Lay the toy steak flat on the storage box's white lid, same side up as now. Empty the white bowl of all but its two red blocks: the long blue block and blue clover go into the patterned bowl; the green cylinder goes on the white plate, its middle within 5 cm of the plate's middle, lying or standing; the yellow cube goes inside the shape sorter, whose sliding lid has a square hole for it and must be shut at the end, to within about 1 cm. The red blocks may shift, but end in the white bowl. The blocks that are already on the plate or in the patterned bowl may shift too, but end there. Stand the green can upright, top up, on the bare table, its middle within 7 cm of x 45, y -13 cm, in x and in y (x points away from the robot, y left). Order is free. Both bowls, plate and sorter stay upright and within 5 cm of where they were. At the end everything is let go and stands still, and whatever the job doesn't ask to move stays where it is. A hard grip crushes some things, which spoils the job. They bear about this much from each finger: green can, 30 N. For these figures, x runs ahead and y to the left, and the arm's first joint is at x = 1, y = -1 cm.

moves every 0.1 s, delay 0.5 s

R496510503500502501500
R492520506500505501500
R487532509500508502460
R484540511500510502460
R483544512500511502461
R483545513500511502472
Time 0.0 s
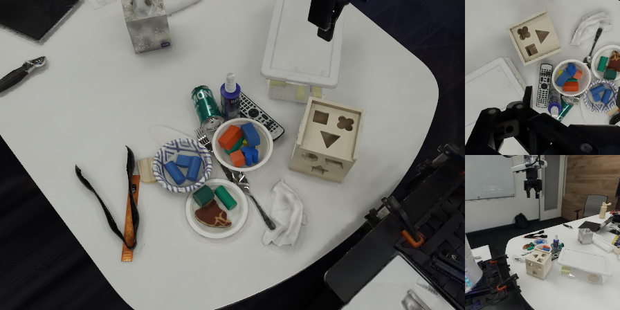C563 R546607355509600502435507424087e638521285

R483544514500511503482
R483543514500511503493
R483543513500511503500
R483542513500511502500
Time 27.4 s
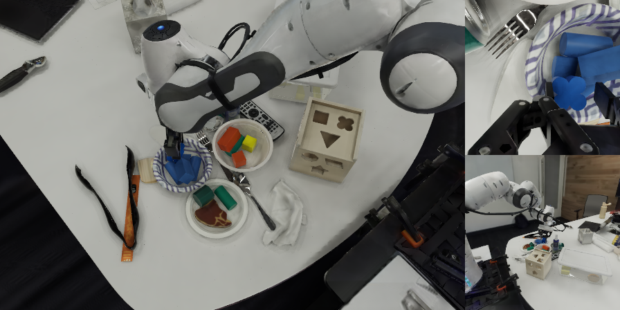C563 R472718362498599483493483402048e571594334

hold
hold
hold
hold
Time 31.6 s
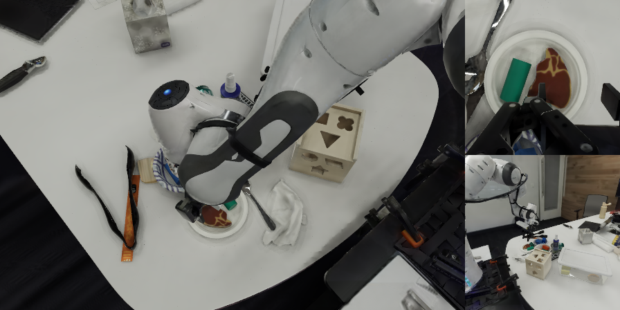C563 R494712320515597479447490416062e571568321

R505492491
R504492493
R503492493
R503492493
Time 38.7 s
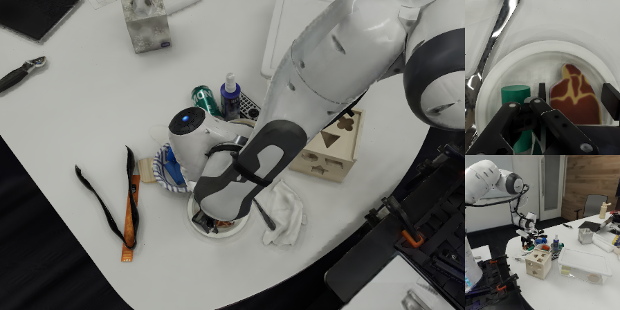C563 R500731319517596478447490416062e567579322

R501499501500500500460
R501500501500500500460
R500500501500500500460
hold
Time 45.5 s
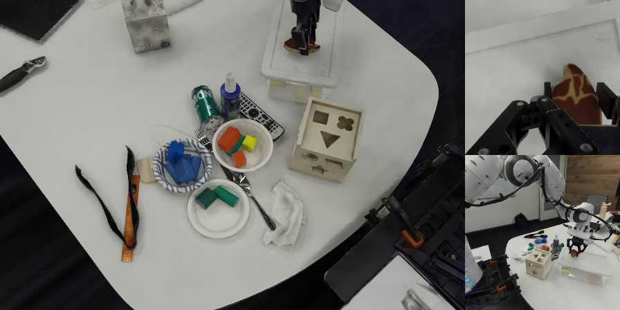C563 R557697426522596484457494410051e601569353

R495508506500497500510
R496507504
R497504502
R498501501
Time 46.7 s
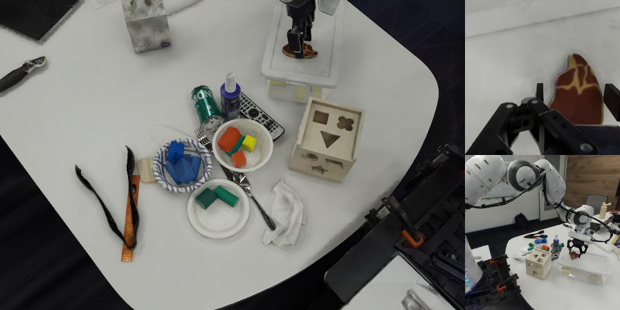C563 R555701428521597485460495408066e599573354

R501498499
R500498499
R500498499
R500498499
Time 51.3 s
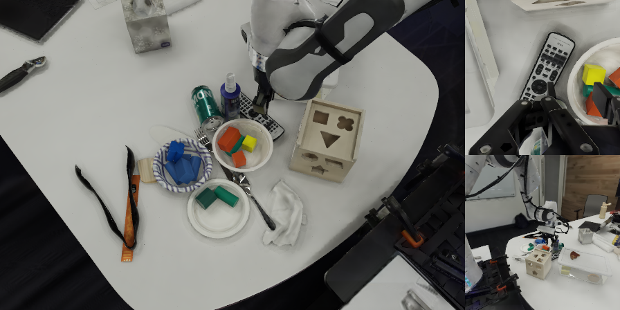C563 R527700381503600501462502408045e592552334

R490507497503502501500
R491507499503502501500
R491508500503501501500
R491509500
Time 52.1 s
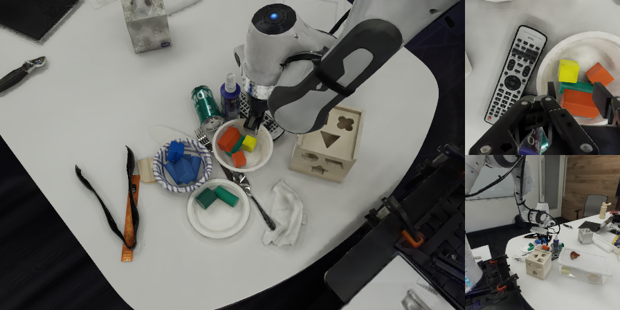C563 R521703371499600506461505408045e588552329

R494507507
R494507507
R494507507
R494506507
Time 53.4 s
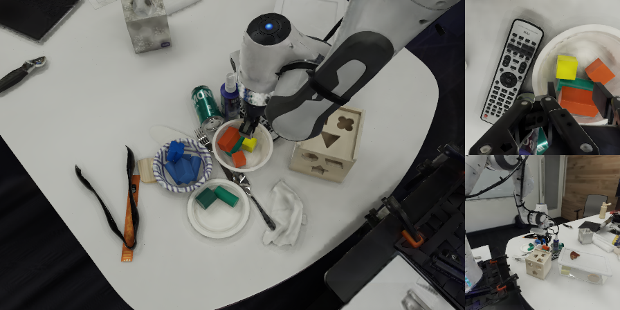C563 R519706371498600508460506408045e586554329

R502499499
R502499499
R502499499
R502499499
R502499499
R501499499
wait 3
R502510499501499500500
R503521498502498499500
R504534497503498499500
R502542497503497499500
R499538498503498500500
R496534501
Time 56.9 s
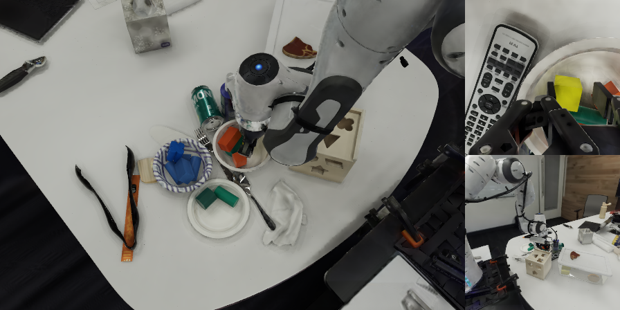C563 R519725369502599511464511407045e576568329

R497503500
hold
hold
hold
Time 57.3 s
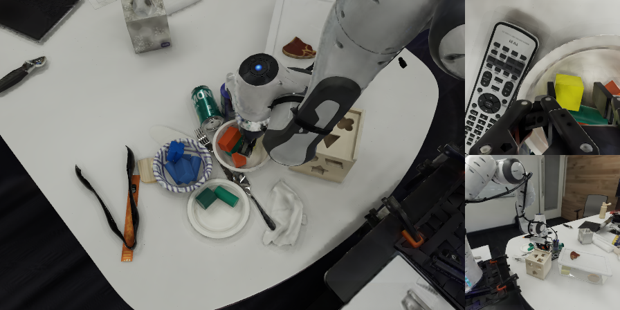C563 R519725370502599511464511407045e576569329

hold
R501499500
R501499500
R501499500
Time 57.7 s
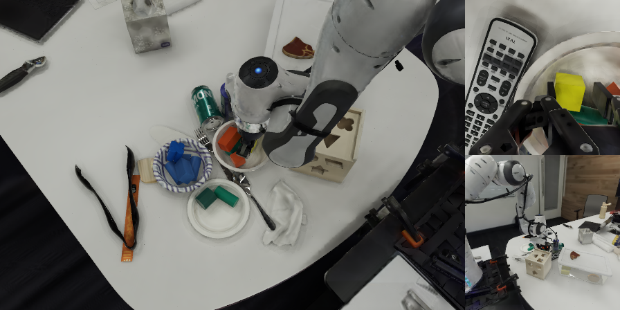C563 R518727370501599511464511407045e575571329

R501499500
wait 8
R501499499500500500460
R501499499500500500460
R501499499500500500460
R501499499500500500467
R501499499500500500469
R501499499500500500469
R501499499500500500469
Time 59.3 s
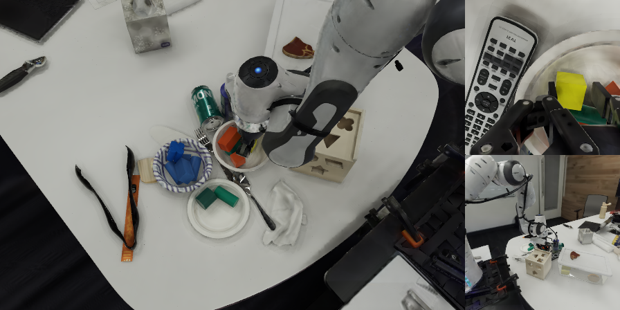C563 R518727370500599511464511407043e575571329

hold
hold
hold
hold
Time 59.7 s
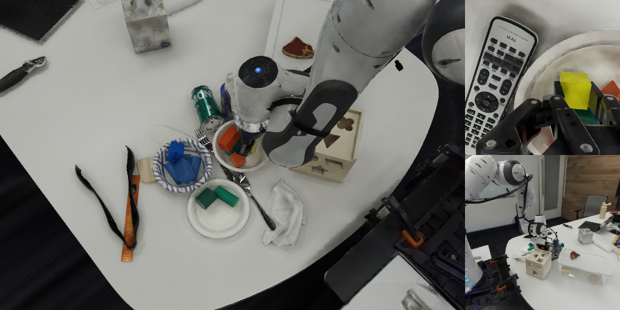C563 R518727370500599511464511407030e575571329

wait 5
R502488498
R503477495
R506459494499500499490
R509444493
R518436494498499497490
R525433494497498495490
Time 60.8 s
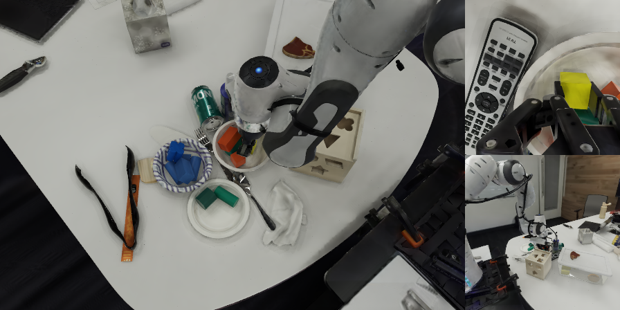C563 R518727370500599511464511407030e575569329

R532439495496497494490
R536446498495496494490
R538455501495495494490
R538461502495495494490
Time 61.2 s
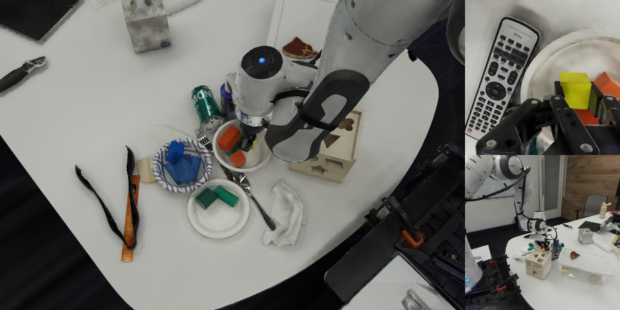C563 R518717370500599512463511408030e579562327

R538466504495495494490
R538468504494495494490
R539472505494495494490
R541475507495495495490
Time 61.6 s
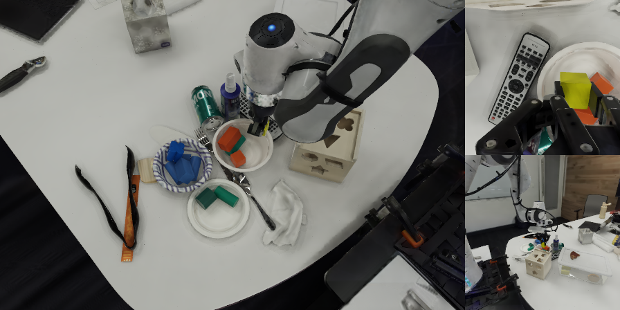C563 R525700369504599511464512407030e588549324

R543482508495495495490
R544487508495495495490
R542494507495495495490
R538497507496495496490
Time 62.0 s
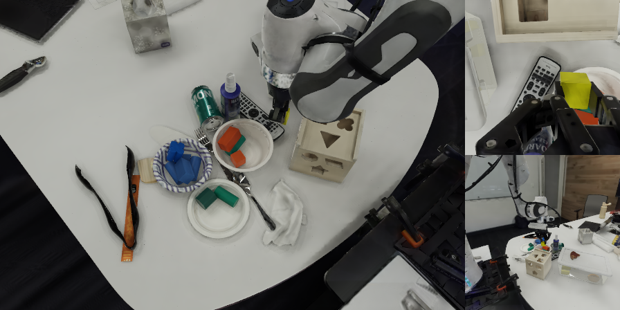C563 R537691371510599507467510406030e597541322

R531499507497495496490
R521504506498496497490
R512508505498496498490
R506510505499496499490
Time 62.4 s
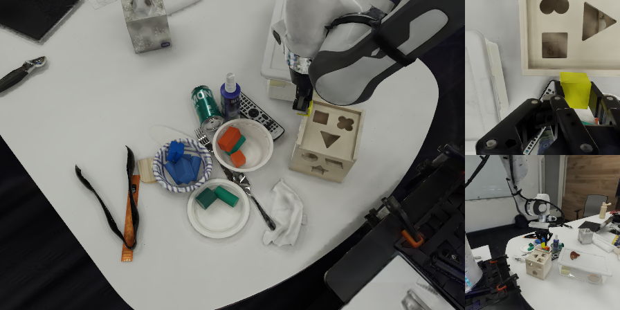C563 R550686373515599504470508405030e603536322

R503511506500496499490
R501512508500497500490
R500513509500497500490
R499514510501497500490
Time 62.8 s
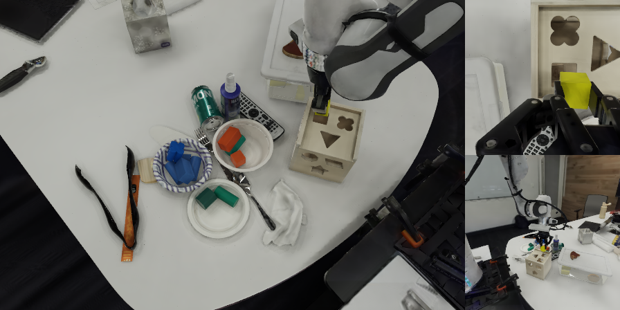C563 R559688374518598501471506404030e606535322

R498515510501496500490
R498514510501496500490
R497511510501497500490
R496508510501497500490
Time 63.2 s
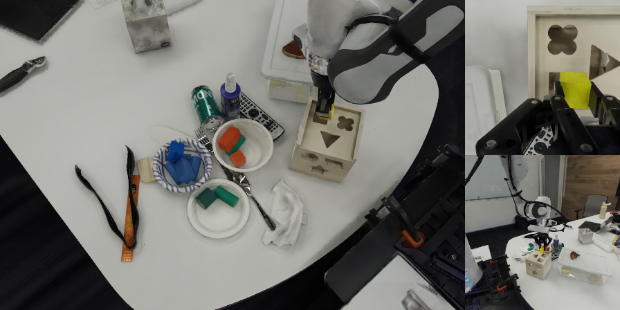C563 R561689372519598500472505404030e606535322

R496506510501497500490
R496505511501497500490
R495505511501497500490
R496505510
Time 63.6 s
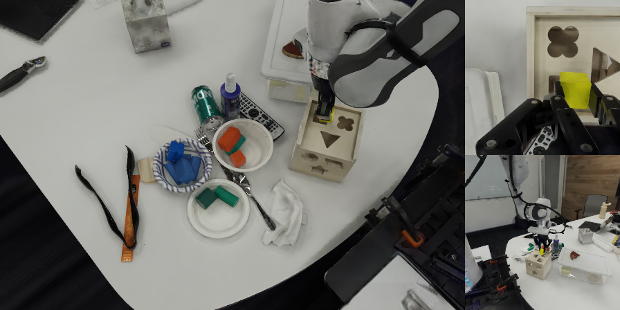C563 R562692372519598500472505404030e605536324

R496504509
R497503506
R497502503
R498500500
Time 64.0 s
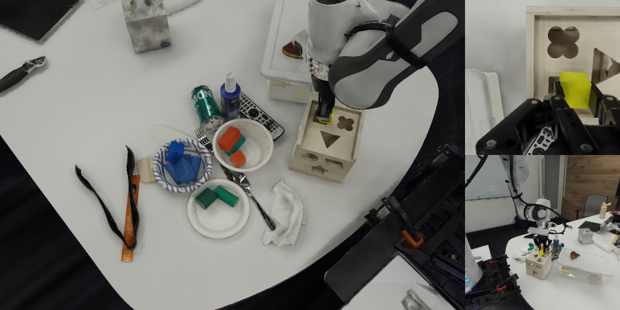C563 R562693372519598500473505404030e604537324

R499499499
R500498498
R500498498
R501498498
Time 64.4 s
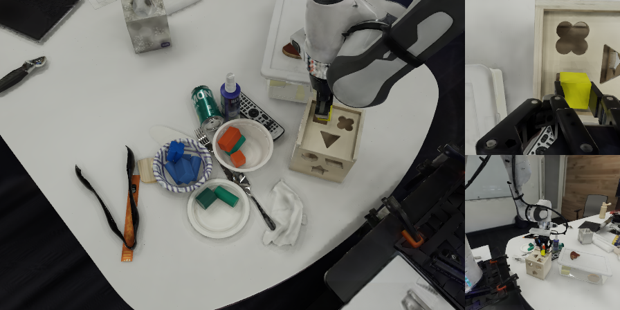C563 R561694375519598501474506404030e604538326

R501498498
R501498499
R501498499
R501498499
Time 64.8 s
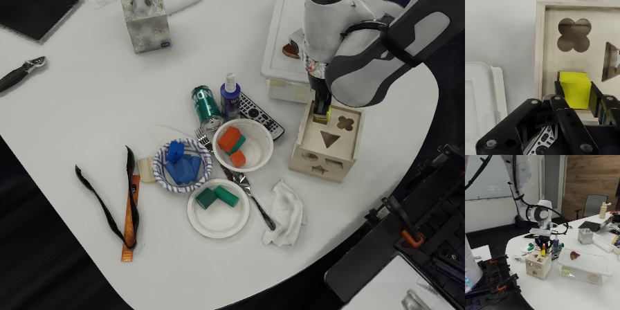C563 R560694375519598501474506404030e603539326

R501498499
R501498499
R501498499
R501498499
R501498499
R501498499
R501498499
R501499499
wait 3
R501502499
R501505499
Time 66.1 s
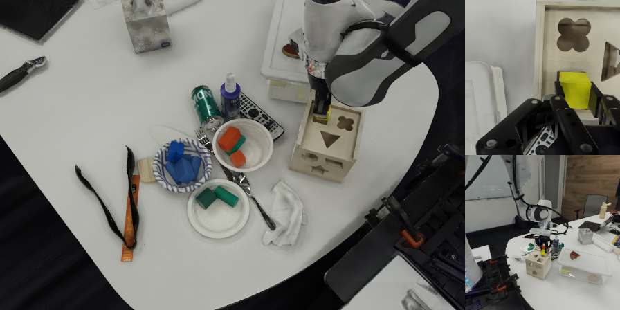C563 R560694375519598501474506403030e604538326

R501507499
R500509500
R499510501500501501490
R499512502
R498514502
R496515503
R493515504
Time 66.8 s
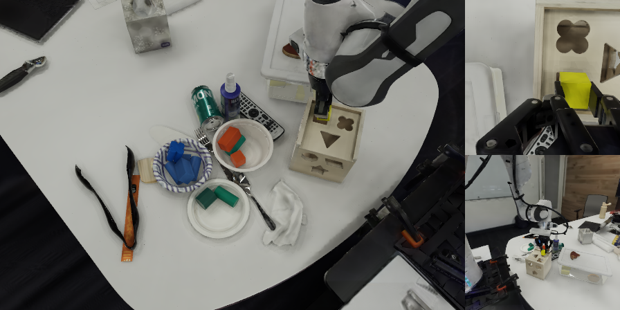C563 R561694374519598501474506403029e604538326

R491513505
R490513506502501506490
R491513506503501509490
R494513504504501512490
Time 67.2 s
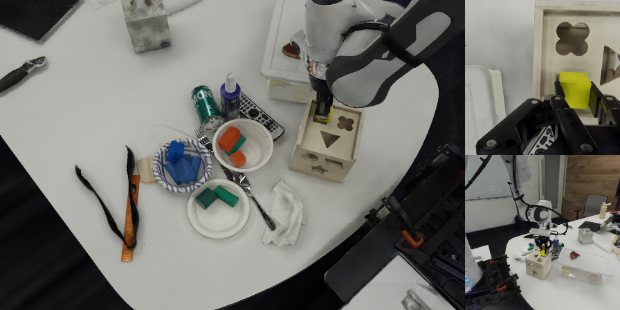C563 R561694374519598500474505404029e604539326

R498513501504501514490
R500511500504501512490
R501508499503501511490
R500505499502500507490
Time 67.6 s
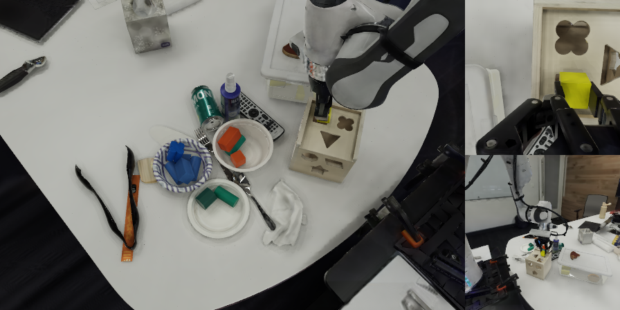C563 R561696374518598501474505404029e603539327

R498503500501500505490
R497502501501500503490
R497502501
R497502501
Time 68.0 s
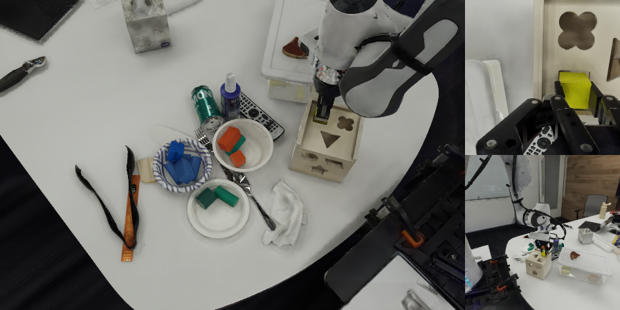C563 R560698375507600504473506404029e605539328

R498502500
R499502500
R500502500
R500502501
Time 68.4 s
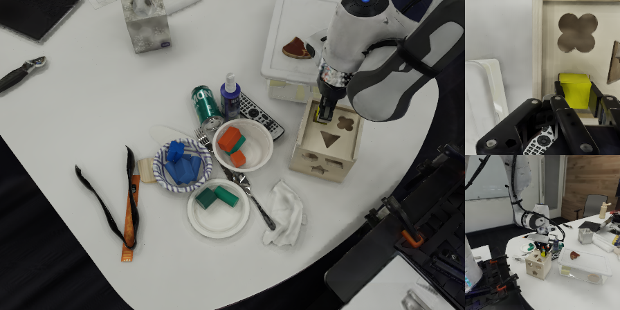C563 R560698375503600505472506404029e605539329

R500502501
R500502501
R500502501
R500502501
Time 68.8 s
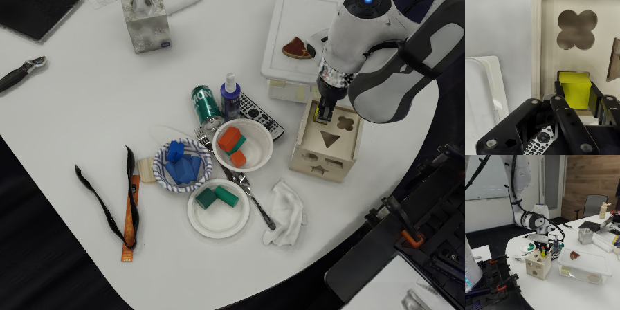C563 R560698375502600506472506404029e605539329

R500502501
R500501501
hold
hold
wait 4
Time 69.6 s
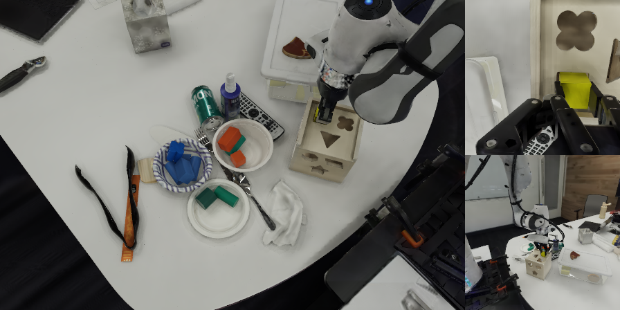C563 R560699375501600506472506404029e605540329

hold
hold
R499500501500500500514
R499500501500500500508
R500501500500500500508
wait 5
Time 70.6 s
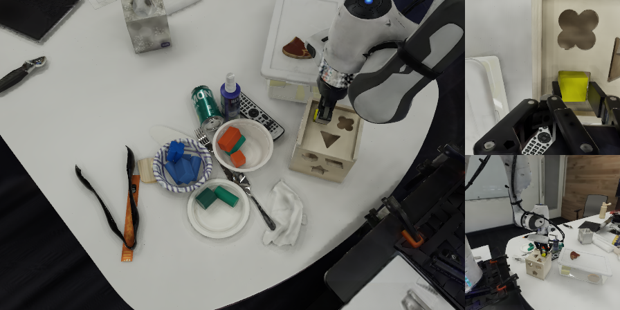C563 R560699375501600506472506404036e605540329

hold
hold
hold
hold
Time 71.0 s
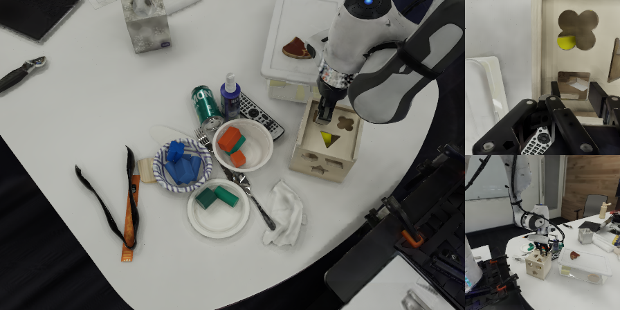C563 R560699375501600506472506404037e605540329

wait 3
R501489498
R503478497
R493470495500502501500
R484464492500504502500
R474468488499507502540
R468475486499509502540
R463485486499511503540
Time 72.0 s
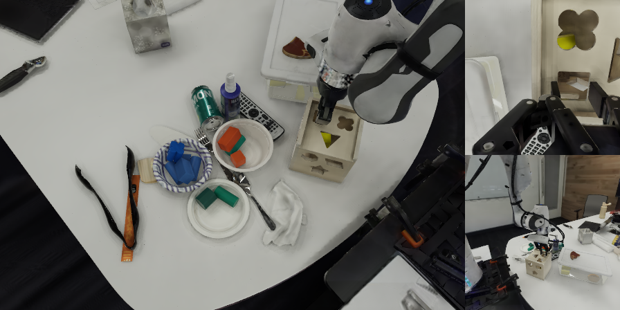C563 R560699375501600506472506404037e605539329

R460494487499512503530
R460503488498512503520
R459511490498513503511
R459518491498513503500
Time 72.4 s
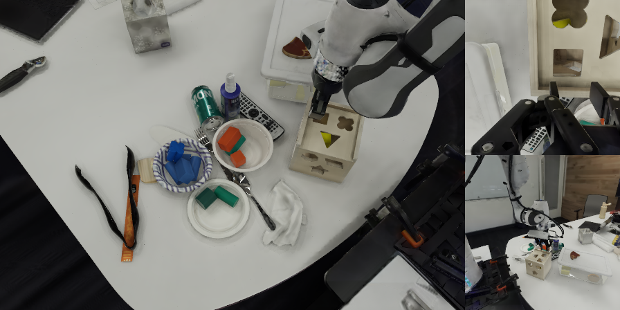C563 R554692375498600507469506405044e606537326

R458523493498513504500
R458526494499513505500
R459528495499514505500
R462529496500513504500
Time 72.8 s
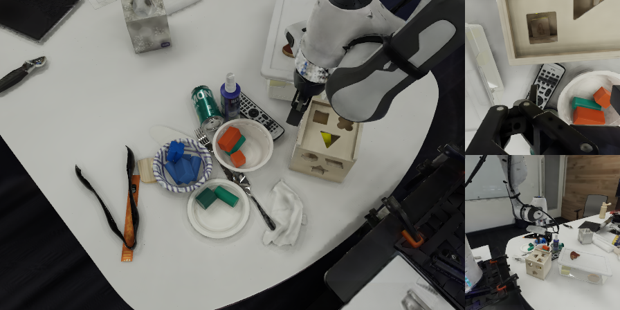C563 R542690372494600508460505408079e603537324

R465527497500512504500
R472522498500510503500
R476519499499509503500
R481516500499508502500
